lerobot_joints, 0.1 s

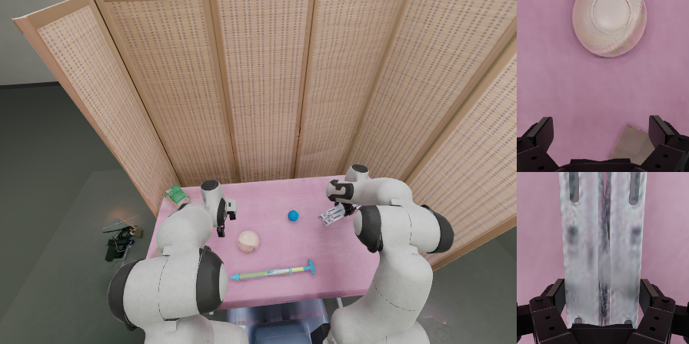R joints -10 22 -3 -120 2 141 6, 566 -386 103, -1 0 -100, -91 -41 1, 63. L joints -8 -3 9 -143 0 139 42, 461 255 166, -2 0 -100, -100 -6 2, 85. Camera -57 72 1115, 68 -1 -73, -4 -100 -3
{"right_j1.pos": -10.0, "right_j2.pos": 21.9, "right_j3.pos": -3.5, "right_j4.pos": -119.7, "right_j5.pos": 1.9, "right_j6.pos": 140.7, "right_j7.pos": 5.7, "right_grip.pos": 74, "left_j1.pos": -7.9, "left_j2.pos": -2.5, "left_j3.pos": 8.8, "left_j4.pos": -142.7, "left_j5.pos": 0.2, "left_j6.pos": 139.2, "left_j7.pos": 42.2, "left_grip.pos": 99}

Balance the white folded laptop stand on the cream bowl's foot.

{"right_j1.pos": -4.4, "right_j2.pos": 15.8, "right_j3.pos": -1.5, "right_j4.pos": -128.3, "right_j5.pos": 0.9, "right_j6.pos": 143.6, "right_j7.pos": 14.0, "right_grip.pos": 27, "left_j1.pos": -3.0, "left_j2.pos": -9.2, "left_j3.pos": 13.7, "left_j4.pos": -146.4, "left_j5.pos": 3.5, "left_j6.pos": 137.4, "left_j7.pos": 50.2, "left_grip.pos": 99}
